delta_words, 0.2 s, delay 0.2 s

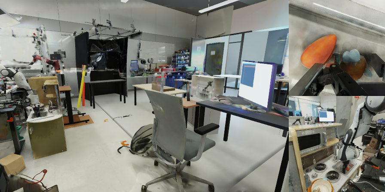R -1463 743 1896, 0 100 0, -77 0 64, 56. Camera 691, 0 22 98, 100 0 0

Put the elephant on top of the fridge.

R left 1 up 3 near 3 tipaway 0 open 1
